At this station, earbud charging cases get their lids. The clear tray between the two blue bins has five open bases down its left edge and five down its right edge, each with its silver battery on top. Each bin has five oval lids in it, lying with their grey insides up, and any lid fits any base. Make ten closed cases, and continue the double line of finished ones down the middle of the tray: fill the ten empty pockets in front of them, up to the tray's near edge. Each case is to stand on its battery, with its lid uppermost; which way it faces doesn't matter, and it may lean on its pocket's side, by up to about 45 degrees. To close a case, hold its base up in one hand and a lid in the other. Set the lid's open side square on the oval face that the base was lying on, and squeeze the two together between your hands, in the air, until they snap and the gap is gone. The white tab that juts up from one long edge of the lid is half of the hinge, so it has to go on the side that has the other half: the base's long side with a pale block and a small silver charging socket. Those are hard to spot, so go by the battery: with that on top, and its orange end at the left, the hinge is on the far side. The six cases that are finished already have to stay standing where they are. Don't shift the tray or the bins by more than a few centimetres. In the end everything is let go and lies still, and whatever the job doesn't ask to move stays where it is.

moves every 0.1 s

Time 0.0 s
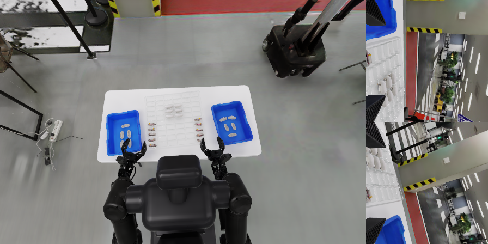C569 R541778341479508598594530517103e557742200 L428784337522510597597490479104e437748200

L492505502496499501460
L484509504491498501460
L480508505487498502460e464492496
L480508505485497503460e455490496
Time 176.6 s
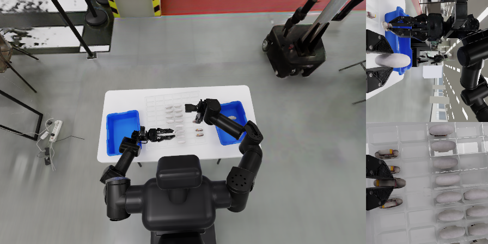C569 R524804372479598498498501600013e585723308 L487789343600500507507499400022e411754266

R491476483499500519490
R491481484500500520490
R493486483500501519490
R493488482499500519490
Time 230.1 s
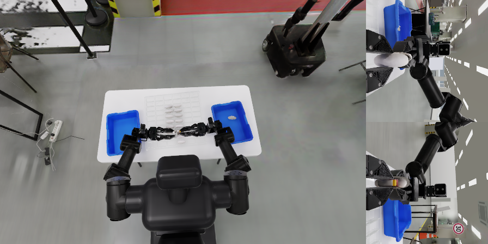C569 R495787345401500485485502599013e572753281 L487789343600500499499500400022e415754269

R492501498
R491500495 L503500498
R490499494 L505499497
R489499492e504499499 L507499496
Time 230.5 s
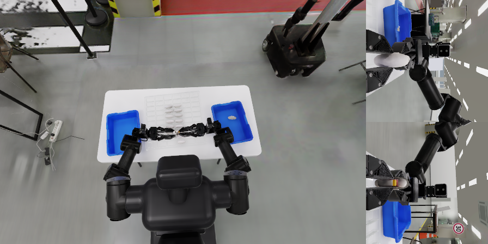C569 R493787344401500485485502599013e572753281 L487789343600500500500500400022e415754269

R490499493e504499499 L507500495
R492500493 L506501495
R493499496 L505500497
R493499496 L505500497
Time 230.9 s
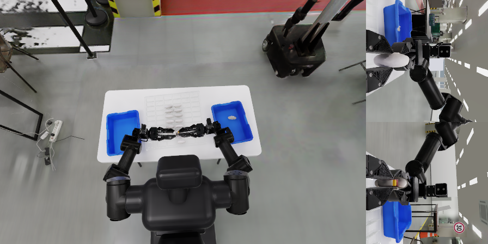C569 R492787344401501485485502599012e574752280 L488789342600501500500500400022e414754268

R493499496 L505500497
R493499496 L505500497
R493499496 L505500497
R493499496 L505500497
R493499496 L505500497
R493499496 L505500497
R493499496 L505500497
R493499496 L505500497
R493499496 L505500497
R493499496 L505500497
R497499497500499500529 L503500497
R501499497500499500529 L502501497
R513500502501499496524 L498502498500501504490
R525503507501501491509 L493504500500501509490
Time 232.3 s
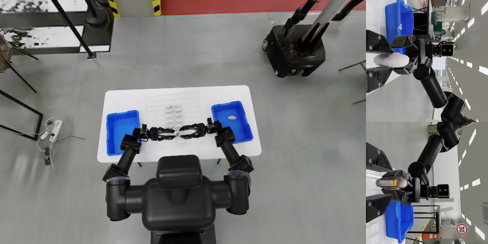C569 R496787344401505485485503599039e577751281 L488790342600504499499499400022e413754268

R530502512501501489500 L490504500500500511490
R530501514501501488500 L491504499500500512490
R529500517502501487500 L492505498500501512490
R530500518502501488500 L492504499500501512490
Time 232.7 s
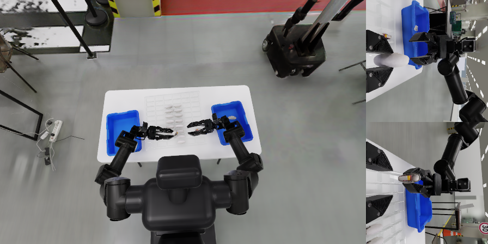C569 R509788350404523487487504599040e586746282 L484792342598521499499498400022e405750266

R529501520502502488500 L492504500500500512490
R529502520502502488500 L492503501500500512490
R528501521502501488500 L493504502500500512490
R527502521501501487500 L493503503500500512490
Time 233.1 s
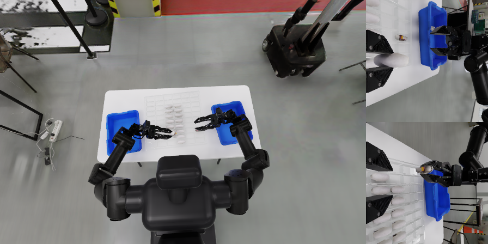C569 R521790359409540490490503599040e591740286 L481794343592538499501496400022e398747266

R527502521501502487500 L494503503500501512490
R528502521501502488500 L495504504501501512490
R528503521501501488500 L496505505501500512490
R528503522501501487500 L496505504500500512490
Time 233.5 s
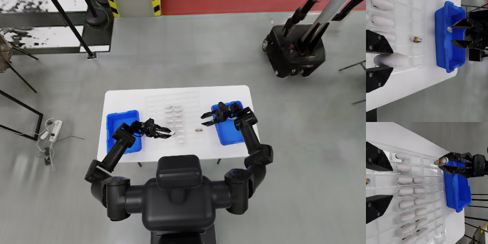C569 R533791368418557492493503600040e594734291 L479797344584554498501494400022e396744268

R528502522501502487500 L497505503500501512490
R528502521501502488500 L498506503500501512490
R529503519501501488500 L498506503500500512490
R530504519501501487500 L498506503501500512490
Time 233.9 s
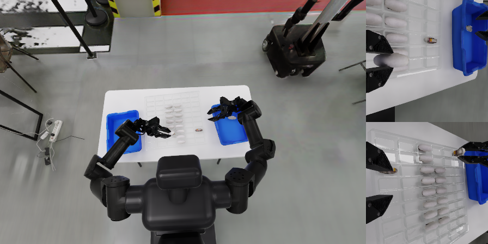C569 R545792377430571495496502600040e594729297 L477801345573568497503493400022e395742272

R530503519501502487500 L499506502501501512490
R530503518501502488500 L500507502500501512490
R531504515501501488500 L501506502500501511490
R531504514501501488500 L501506501500501511490
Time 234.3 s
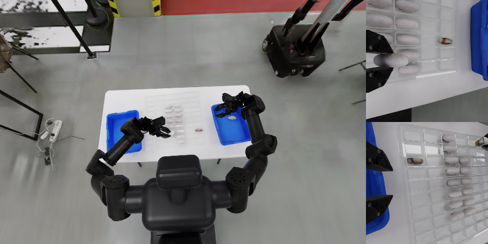C569 R559794384444583499499501600040e593724302 L476805346560580496504492400022e397740277

R530504511501501488500 L501507501500500512490
R530504509501501488500 L502506501500500512490
R532507506501501487500 L502506500500501511490
R535509504501502487500 L501507501500501511490
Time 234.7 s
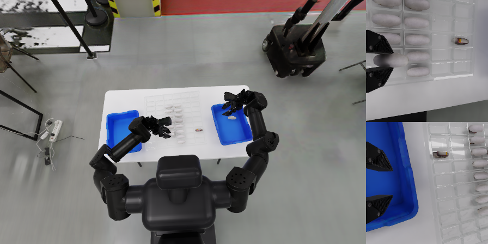C569 R572796387461592501500499600040e593721304 L475808346545589495506492400022e401739283

R531516501501502488500 L501507501500501512490
R528522501501502488500 L501507501500501512490
R522528500500501487500 L501508501500501512490
R516529500500501488500 L500508501500501511490
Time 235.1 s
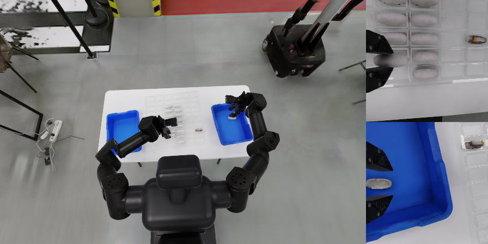C569 R585805388479598504503497600040e593720304 L475812346529596494507492401022e407738290

R502520500500500494500 L501504501500501507490
R500518499500500494500 L500504501500500507490
R502521499501500492500 L499505501500500508490
R497521498500499493500 L501505500500501507490
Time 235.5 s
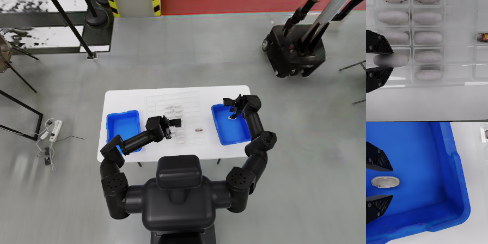C569 R589812389490599506505495600040e591722304 L475814346518598493507492401022e411737294

R495514498499499497500 L500503502500500504490
R495512499500500496500 L499503501500500504490
R498511501501500494500 L498503501500500506490
R494512499500499495500 L500503501500500506490
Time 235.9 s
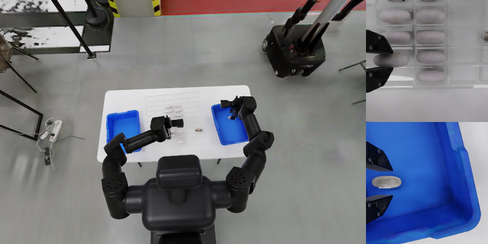C569 R590816389497600506505494600040e589724304 L475815346511599493508492401022e415736297

R494511499500500496500 L500503502500500505490
R493509499500499497500 L500503501500500503490
R493509499500499496500 L500504501500500504490e510503501
R494510500500500495500 L499505501500500506490
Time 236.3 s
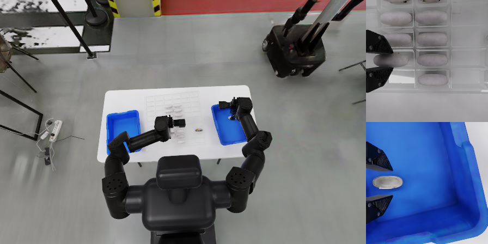C569 R591818389504600507506493600040e588725304 L475816347505600492509492401022e419736299

R492510499500499495500 L501507498500500506490
R492506499 L500504500500501503490
R492504499
R493503500
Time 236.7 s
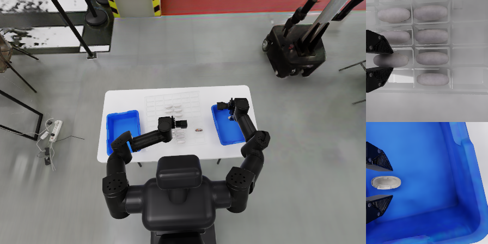C569 R591820389508599507506493600040e587726304 L475818346501600492509492401022e422736299

R493503500
R494503500
R494503499
R496502500
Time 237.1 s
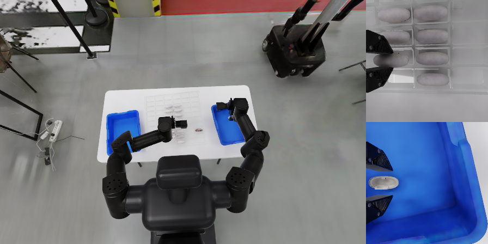C569 R590820388508599507505493600040e587726305 L475818346501600492508492401022e422736299

R497501500
hold
hold
hold
R500506500 L500505500
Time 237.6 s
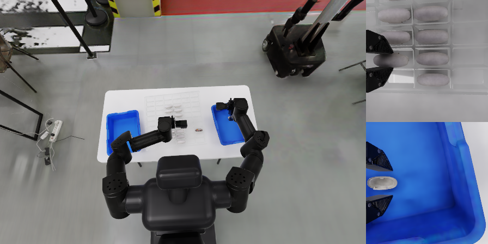C569 R589821389507599507505493600040e586726305 L475818347501600492508492401022e422736299

R500510500500500498500 L500509500
R501510500 L500510498
R500508501500500498500 L502509497
R502504501 L502507498
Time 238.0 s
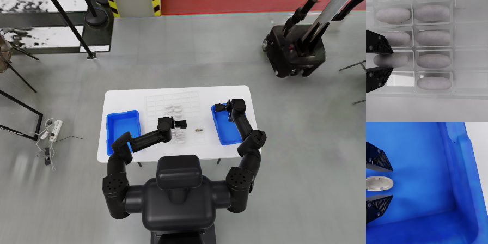C569 R589825388510599507504493600040e583727306 L474821347501600492509492401022e422737299

R501504500 L502507497
R502505501 L502508497
R501507501 L502509497
R501505501 L502507497
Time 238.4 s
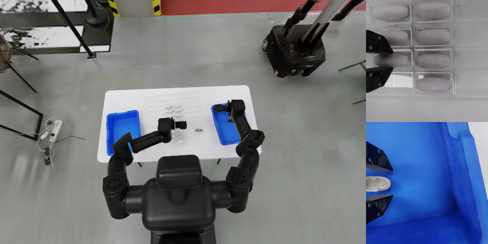C569 R590827388510599507504493600040e581728307 L474823347501600492509492401022e423738298

L502503498
L502501498
L502501498
L502501498
L502501498
L502501499
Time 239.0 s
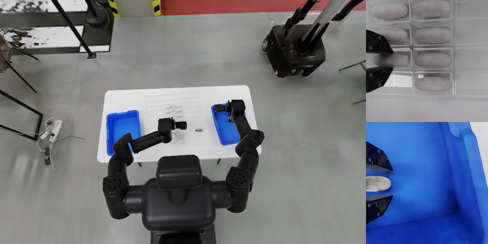C569 R590827389510599507505493600040e580727307 L475824347501600492509492401022e423738298

hold
hold
hold
hold
R500499500500500500474 L500500500500500500516
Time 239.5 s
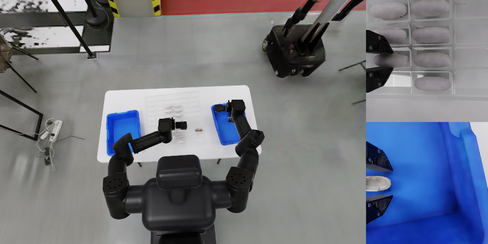C569 R590827389510599507504493600037e581727307 L475824346501600492508492401022e423738298

R500499500500500500474 L500500500500500500516
R499493500500500500481 L500493500500500500514
R499487499499500500492 L500487501500500500506
R498472495500500505493 L500479504501499496500
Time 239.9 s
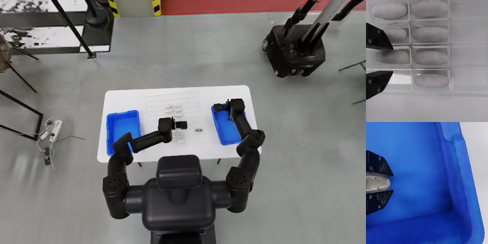C569 R587823388508599506504494600022e584727306 L476821346502600492508491401036e422737298

R495458493500500511493 L500475504502499492500
R494458492501499512490 L500477503502499490500
R489465492501499511490 L502482500502499490500
R488469489500500510490 L502484500501499490500
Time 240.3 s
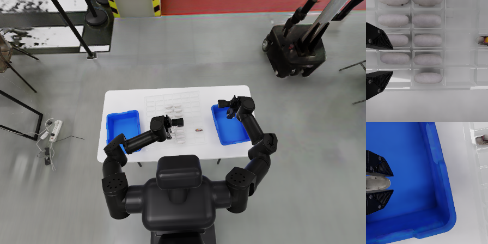C569 R582808385491599506504495600022e596724299 L476812347516599494508493401037e414737295

R495480493500500505490 L501490500501500494500
R491480490500500508490 L502487500502499492500
R481474484500499513490 L507480498502499487500
R483473484501499514490 L508476499502499485500
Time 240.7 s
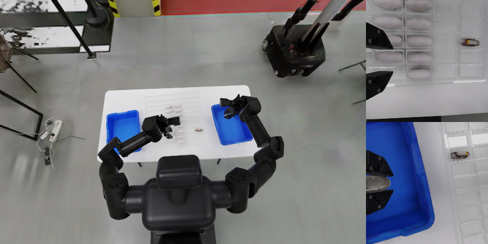C569 R574798380475597506504495600022e602722294 L479805347531595497508494400037e408739290

R481478483500499515490 L510477498502499485500
R480483482500500515490 L511480497502499485500
R481485482500500514490 L511483497502499485500
R479487481500499514490 L511487496501498485500
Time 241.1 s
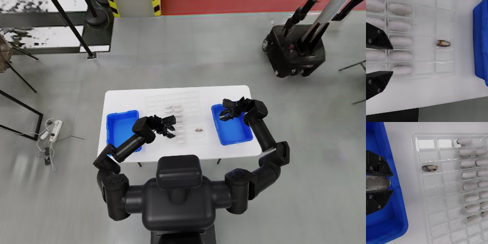C569 R563791373453588505504497600022e607722287 L485797346551586500508496400037e404742281

R478489481500499515490 L510490496501498486500
R478491480500499515490 L510492496502499486500
R479493480500499514490 L511493496502499485500
R478494480500499514490 L510495495501498485500
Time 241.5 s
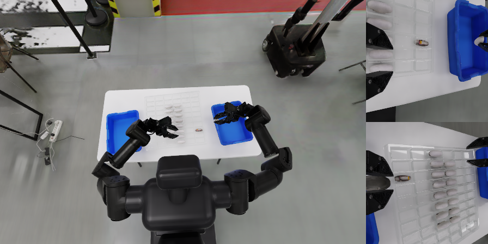C569 R552786366434575504502497600022e610724281 L490793345569572504508498400037e403747272

R477495480500500515490 L510496496501498486500
R476495480499500515490 L512496496501499486500
R476496479499499514490e496515484 L513496497501499485500
R473495481500499515490e493518485 L512497498501498485500e511512481
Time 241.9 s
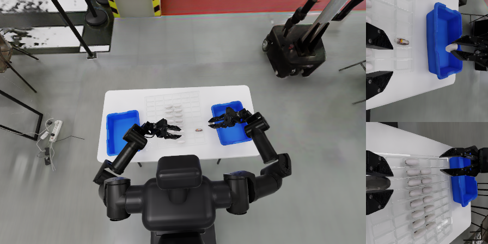C569 R541783358419558503502498600022e609729275 L496790344583555507509499400037e405751265

R470495480500499516490 L512498498501498486500
R471496482500499515490 L514498498501499486500
R470496482499498516490 L514499499501499486500
R470496484499499516490 L513500499501499485500
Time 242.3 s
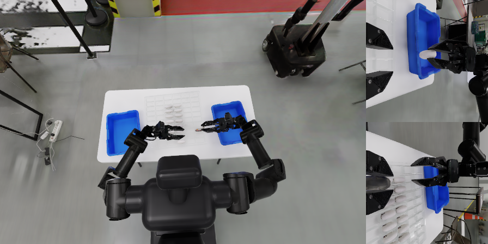C569 R528781351407538501500499600022e605736270 L502788344593536509510500400037e410755260

R472498486499499515490 L513500499501499486500
R483499491500500509490 L507502499500499492500
R486500493499500508490 L507501500500499493500
R484498494500499509490 L508499501501499491500
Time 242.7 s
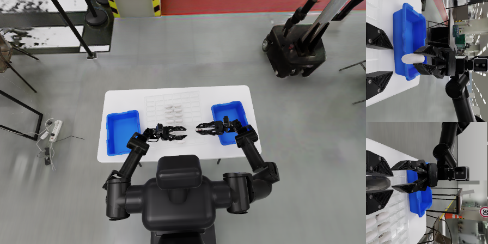C569 R520779347403523500500499600022e600742268 L506788344597522511511501401037e415757258

R483500493500499509490 L509501499500500492500
R489501495499500506490 L505502499500500495500
R492502496499500505490 L506500500500500495500
R492500497500499506490 L507500501501500494500
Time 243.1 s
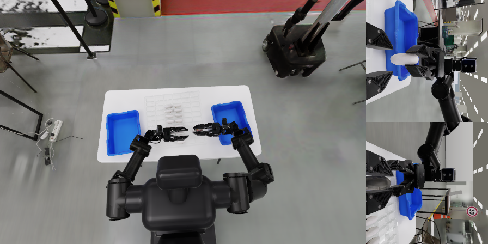C569 R516779346401513499499499600022e596745268 L509788343599512512512500401037e420759259

R491501497499499506490 L507500501501500495500
R492500499499500505490 L506500502500500496500e502499507
R495500499500500503490 L505498501500500497500e498498507
R495500499500499502490 L505501500501501499500
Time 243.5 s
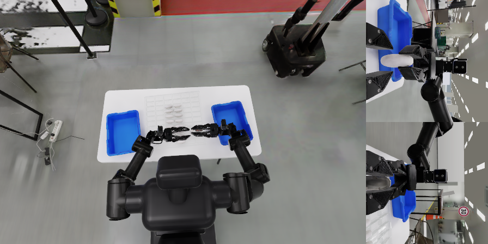C569 R513779345400507499499500600022e592748268 L511788344599507512512500401037e422759261

R494500499500499502490 L506501500501500498500
R494500499 L506500500
R497500499 L504500500e497498505
Le496498505
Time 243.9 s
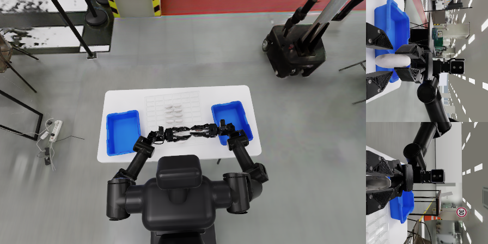C569 R511779345400505498498500600022e591749269 L513788344599504513513500401037e422759261

hold
hold
hold
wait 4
L500499499500500500464
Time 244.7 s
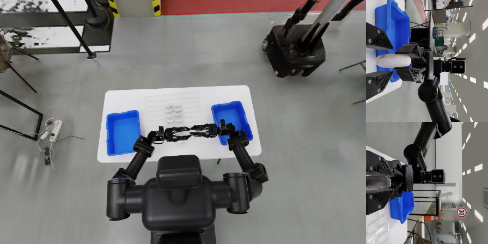C569 R511779345400505498498500600022e591749269 L513788344599505513513501401032e422759262

L500498499500500500464
L501498500500500500475
L501499500500500500479
L501499500500500500479
L501499500500500500479
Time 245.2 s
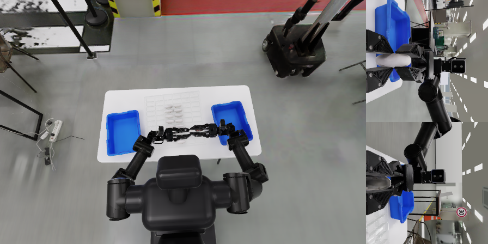C569 R511779345400505498498500600022e591748269 L513788344599505512512501401022e421758262

R502501499500500500514 L499499499
R503501499500500499512 L498499499
R510502501500500492509 L489500499
R518504502500500486500 L480501498
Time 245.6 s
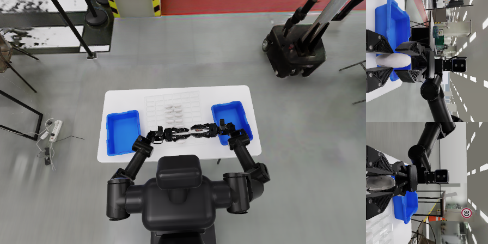C569 R513780345401512498498500600032e594747269 L511787344599505512512501401022e420758262

R525506505501500482500 L475502499500501499490
R525509506501500481500 L474502499
R523510510502500480500 L473504502499500499490
R519512513501499480500 L473502502500501499490
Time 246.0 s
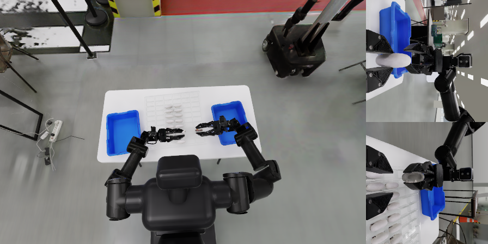C569 R522785348408539498498500600033e602739270 L501788342599503510510500400022e416757261

R515514515501499481500 L473503501500501499490
R512515517502499481500 L473502503500501499490
R509516517501499481500 L475504502
R507516518501500481500 L478502503500500499490
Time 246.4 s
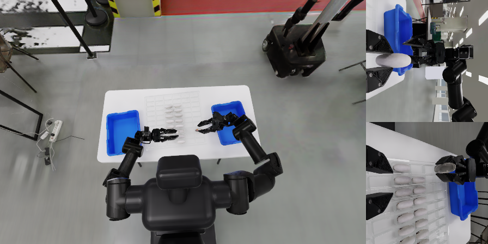C569 R526793354423564497496500600033e603735277 L491789342600501507507500400022e414756262

R506517517501500480500 L483502502500501498490
R503518515501499481500 L487502502
R499518512501498482500 L493500503
R499520511501499482500 L497499502
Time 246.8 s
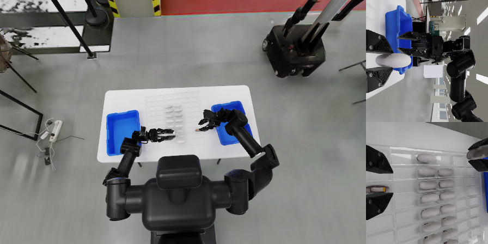C569 R529802360445583498496499600033e599734285 L487789342600500507507499400022e414756264

R499521509501499482500 L498499502
R499522507501498482500 L499499501
R499521504500499482500 L499499501
R499519503500499485500
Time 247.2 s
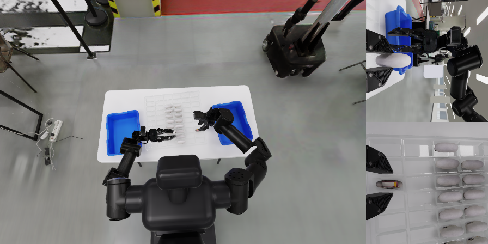C569 R529811363469595499495499600033e592734293 L487789342600500507507499400022e414756264

R498515502500499489500
R501513501500500489500
R501511501500500490500
R500509500500499492500
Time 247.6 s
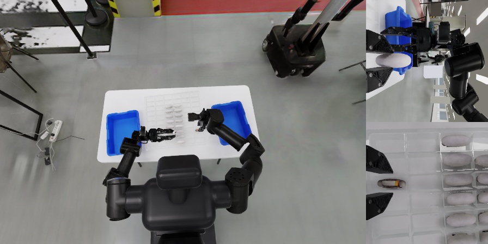C569 R529816363483599500494499600033e586735297 L487789342600500507507500400022e414756264

R501508501500500492500
R501506501500500494500
R500506500500499493500
R502507501500500491500
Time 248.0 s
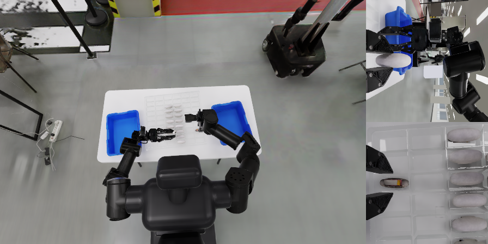C569 R530818364494600500493500600033e582735300 L487789342600500507507500400022e414756264

R499506500500500492500
R501503500500500495500
hold
hold
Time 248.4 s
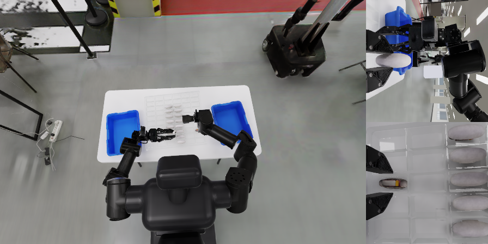C569 R530820364500600500493500600033e579735302 L487789342600500507507500400022e414756264

hold
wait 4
R500502500500500500485
R500504500500501500485
R499507500500501501489
